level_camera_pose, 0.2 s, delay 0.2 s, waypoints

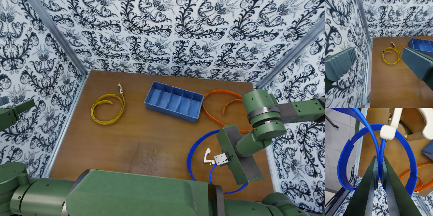R 219 573 66, 2 100 -9, -21 10 97, 6. L -474 435 237, 10 63 77, 99 0 -13, 86. Camera 829, 0 90 44, 100 0 0
R555643267502600491479510597006 L382609309510563577599500487086

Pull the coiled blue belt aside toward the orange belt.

R555658274502600490480510597000
